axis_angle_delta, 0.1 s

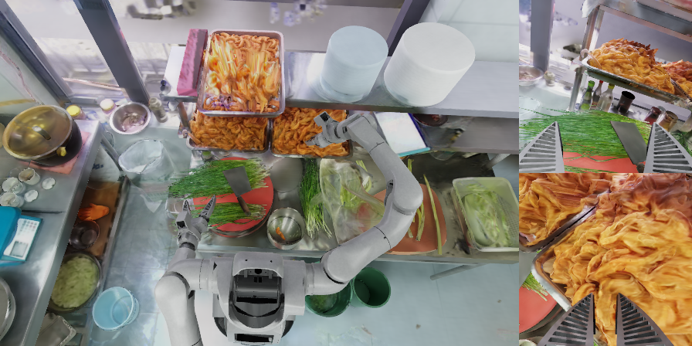R 653 -224 416, 38 32 -87, 66 -75 1, 29. L 355 251 371, 93 -3 -38, 9 -95 30, 119. Camera -145 6 1602, 46 0 -89, 4 -100 2

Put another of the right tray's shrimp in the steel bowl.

right position: 0.1 0.3 -0.6; rotation: -0.33 0.70 0.63 0.2; gripper: 3.1
